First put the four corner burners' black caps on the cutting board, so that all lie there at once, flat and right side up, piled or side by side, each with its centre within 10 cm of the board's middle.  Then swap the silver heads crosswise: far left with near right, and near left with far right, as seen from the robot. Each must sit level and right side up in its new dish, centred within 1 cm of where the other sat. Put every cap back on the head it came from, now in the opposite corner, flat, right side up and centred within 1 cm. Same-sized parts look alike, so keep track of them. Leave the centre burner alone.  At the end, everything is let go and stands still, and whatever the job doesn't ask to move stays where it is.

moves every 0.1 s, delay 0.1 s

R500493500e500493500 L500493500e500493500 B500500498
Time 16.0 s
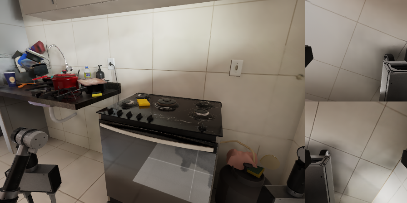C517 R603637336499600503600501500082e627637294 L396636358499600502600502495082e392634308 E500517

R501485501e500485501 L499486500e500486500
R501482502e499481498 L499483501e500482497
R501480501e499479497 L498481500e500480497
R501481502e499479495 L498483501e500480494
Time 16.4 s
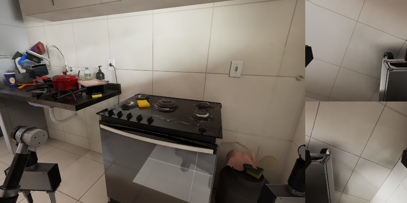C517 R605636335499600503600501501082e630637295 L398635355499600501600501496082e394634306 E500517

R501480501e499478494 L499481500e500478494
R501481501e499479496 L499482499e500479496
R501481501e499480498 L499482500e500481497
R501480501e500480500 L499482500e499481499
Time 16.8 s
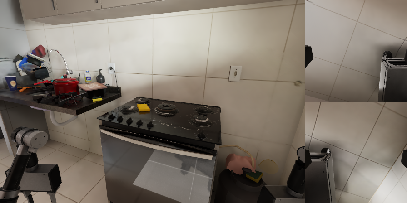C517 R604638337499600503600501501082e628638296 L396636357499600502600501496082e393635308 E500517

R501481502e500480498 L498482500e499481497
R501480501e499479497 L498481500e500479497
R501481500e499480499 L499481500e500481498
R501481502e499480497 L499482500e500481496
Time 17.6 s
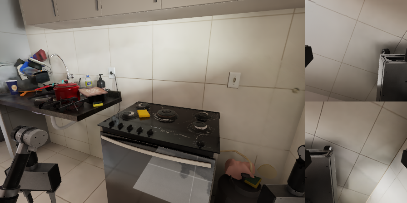C518 R604638334499600503600501501082e628639293 L397637355499600501600501495082e393636306 E500517

R501481500e499479497 L499482499e500480497
R501481502e499479495 L499483500e500480495
R501480501e499477495 L499481500e500478495
R501480501e499479497 L499481500e500479496
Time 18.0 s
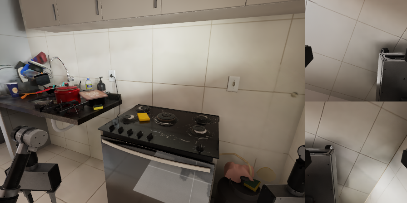C517 R603636334499600504600501501082e627637293 L395635354499600501600501496082e392634305 E500517

R501480501e499480499 L499482500e500481498
R501481502e499480497 L498483500e500481496
R501480501e499479496 L498481500e500479496
R501481500e499480498 L499481500e499480498
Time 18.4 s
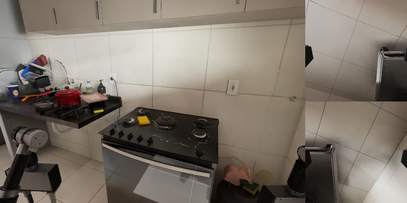C517 R604634333499600503600501502082e628635293 L396633352498600501600502497082e393632303 E500517

R501481502e499480496 L499482500e500480496
R501480501e499478496 L499481500e500479495
R501480501e500479497 L499482500e500480497
R501481502e499479495 L498483500e500480495
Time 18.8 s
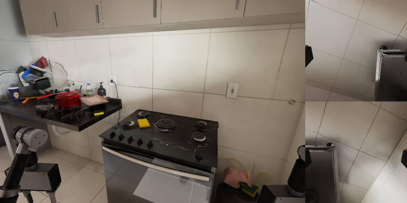C517 R606635334499600503600501502082e631636293 L399633353499600501600501497082e396632304 E500517

R501480501e499478495 L498481500e500478495
R501481500e499479497 L499482500e500480496
R501480501e499480499 L499482500e500481498
R501481502e499480497 L499482500e500481496
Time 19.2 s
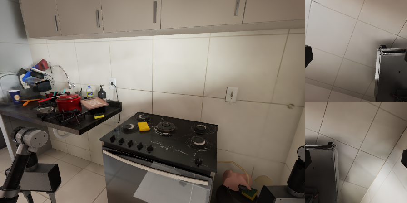C517 R605637330499600503600501501082e629638289 L398636350499600501600502496082e394634301 E500517

R501480501e499479496 L499481500e500479496
R501481501e499480498 L498481500e499480498
R501481502e499480496 L498483500e499480496
R501480501e499478496 L499481500e500479495
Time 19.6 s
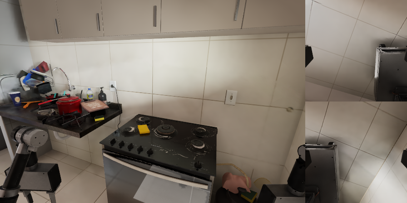C517 R602638335499600503600501501082e626640294 L395637355499600501600502496082e391636307 E500517

R501480500e500479497 L499481500e500480497
R501481501e499479495 L499482501e500480495
R501480501e499478495 L499482500e500479494
R501481501e499479497 L499482499e500480496
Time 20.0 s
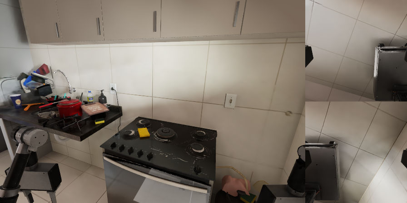C517 R605636336499600503600501501082e629637295 L398635358499600502600501495082e393634309 E500517

R501485501e499484499 L498486499e500485498
R501493502e499491497 L498494501e500492496
R501496500e500495498 L499497500e500496498
R501498501e500498501 Le500499499
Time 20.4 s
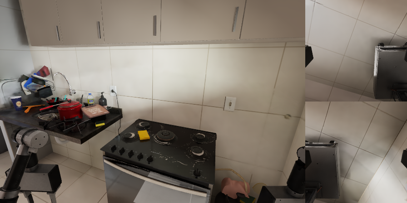C518 R604641336499600503600501501082e629641294 L397639355499600502600501496082e393638306 E500517

R501498501e500498501 Le500500499
R501498501e500498501 Le499500499
R501498501
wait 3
B504503496
B509505491
B513507487
B516509485
B516510484
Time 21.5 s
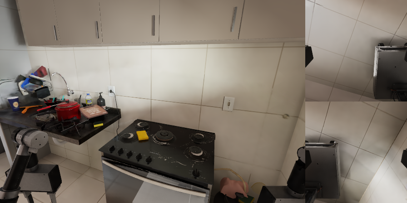C518 R604641335499600503600501501082e628641294 L397639355499600502600501496082e393638305 E500517

B516511483
B516511483
B517511483
B517511483
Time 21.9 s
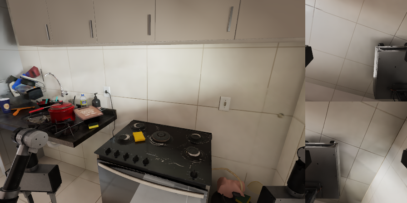C518 R599638330499600503600501501082e623638288 L391636350499600502600501496082e388635300 E500517

B517511483
B517511483
B516511483
B516510483
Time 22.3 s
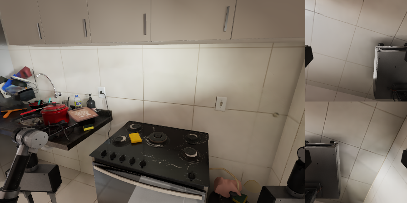C517 R604639334499600503600501501082e629639292 L397637353499600501600501497082e393636303 E500517

B516510483
B517510483
B517511483
B517511483
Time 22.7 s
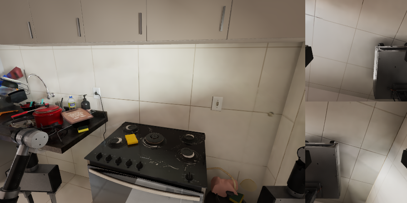C518 R603638333499600503600501503082e628638292 L395636350499600501600501498082e393635300 E500517

B517511482
B516511482
B516511483
B516511483
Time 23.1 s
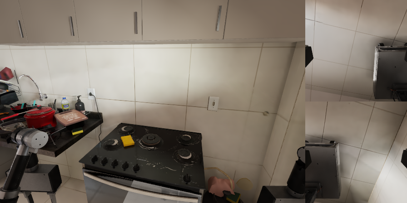C517 R605638335499600503600501500082e629639293 L398637356499600502600501496082e394635306 E500517

B516511483
B517511483
B517510483
B517510483
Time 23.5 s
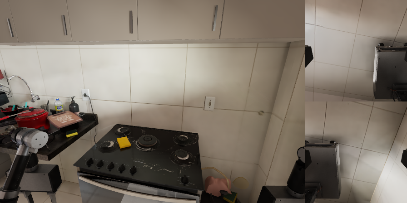C518 R602637332499600503600501500082e625637290 L394635354499600502600501495082e390634305 E500517

B516510483
B516511483
B516511483
B516511483
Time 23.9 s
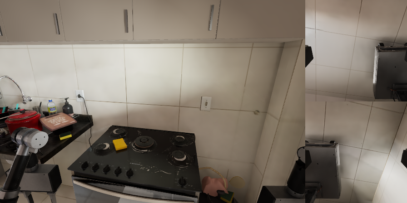C517 R605637334499600503600501501082e629637292 L397635354499600502600501496082e394634304 E500517

B516511483
B516511483
B516511483
B517511483
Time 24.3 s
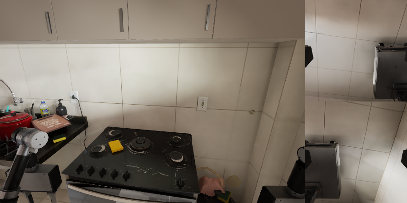C517 R605635335499600503600501501082e628636293 L397634356499600502600501496082e393632306 E500517

B517511483
B517510483
B516511482
B516510483
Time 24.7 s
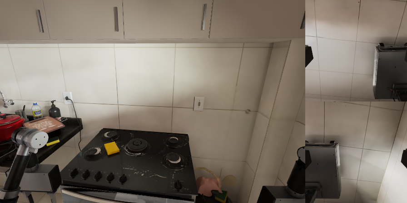C517 R603639335499600503600501501082e628640293 L396638354499600501600501497082e392636304 E500517

B516511483
B516511483
B516511483
B516511482
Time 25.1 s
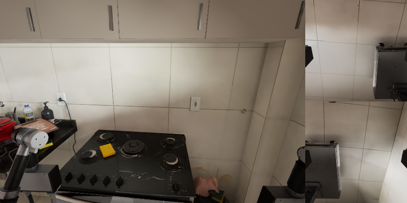C518 R606642333499600503600501501082e630643291 L398641352499600501600501497082e395640302 E500517

B516511482
B516511483
B516511483
B516510483
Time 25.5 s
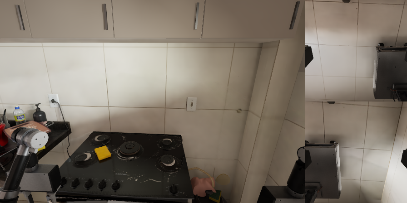C518 R605640336499600503600501502082e629640294 L397638354499600501600501497082e394637304 E500517

B516510483
B516510483
B516511483
B516511483
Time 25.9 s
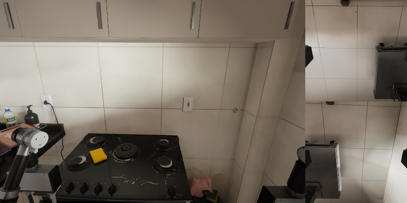C518 R602634333499600503600501500082e626634291 L395632355499600502600501496082e391631305 E500517

B516511483
B516511483
B516511483
B516511483
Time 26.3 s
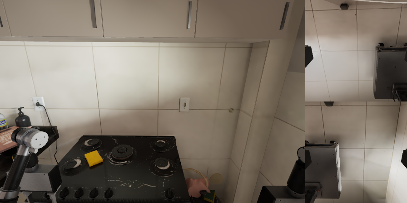C517 R603642333499600503600501501082e627643291 L395641353499600502600501496082e392639303 E500517

B516511483
B517511483
B516511483
B516511483
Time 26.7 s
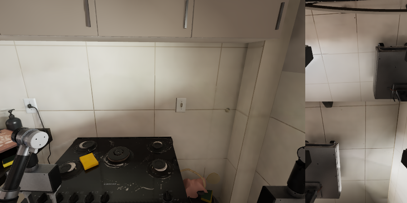C517 R605637334499600503600501500082e629638292 L398636355499600502600501496082e394634305 E500517

B516511482
B516511483
B516511483
B516511483
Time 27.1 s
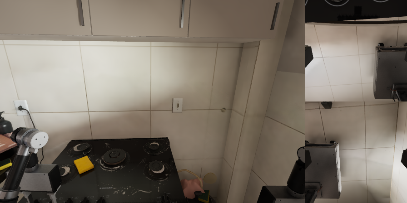C517 R602633332499600503600501500082e626634290 L394632353499600502600501496082e391630304 E500517

B516510482
B516510482
B516510482
B516511483
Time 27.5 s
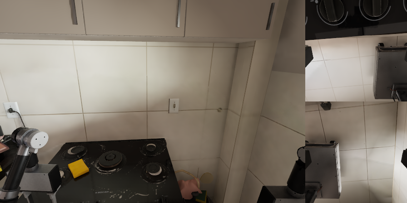C517 R603635334499600503600501500082e626636292 L395634356499600502600501496082e391632306 E500517

B516511483
B516511483
B516511483
B516511483
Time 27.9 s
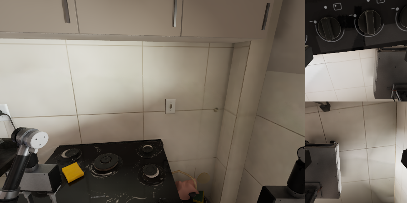C517 R605640333499600503600501500082e628640291 L397638354499600502600501496082e393637304 E500517

B516511483
B516511483
B516511483
B516511483
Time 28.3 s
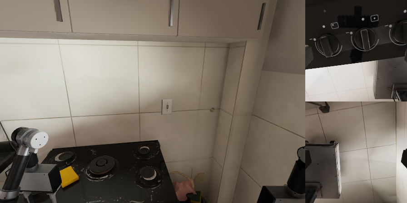C517 R604637334499600503600501501082e628638292 L396636354499600502600501496082e393634304 E500517

B516511483
B516511483
B516510483
B516510483
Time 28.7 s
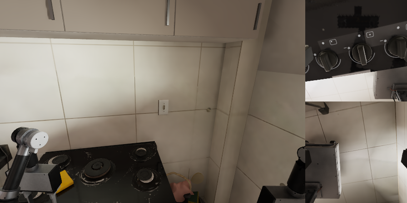C518 R603638334499600503600501500082e627639292 L396637355499600502600501496082e392635305 E500517

B516510483
B516510483
B517510482
B517509483
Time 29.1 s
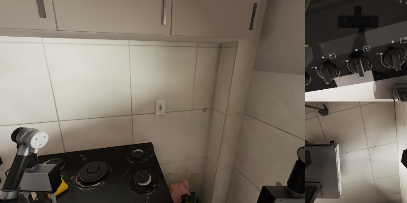C517 R604639334499600503600501501082e628639292 L396637354499600502600501496082e393636304 E500517

B517509483
B517509483
B517509483
B517509482
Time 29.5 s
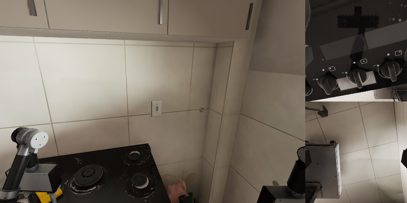C517 R603638335499600503600501501082e627638293 L396636355499600502600501496082e392635305 E500517

B517509482
B517509482
B517509483
B517509483
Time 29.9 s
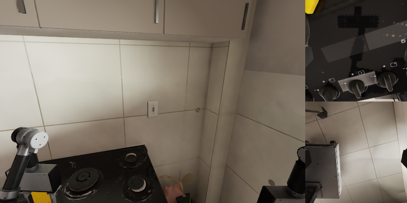C517 R607633333499600503600501500082e631634291 L399632355499600502600501496082e395630305 E500517

B518509483
B518509483
B518509483
B518509483
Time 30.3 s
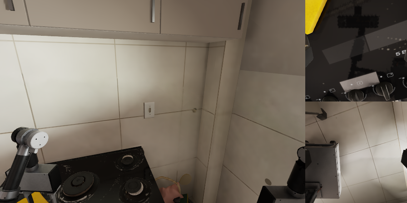C517 R603640334499600503600501502082e628640293 L396638352499600501600501497082e393637302 E500517

B517509483
B513506487
B508503492
hold
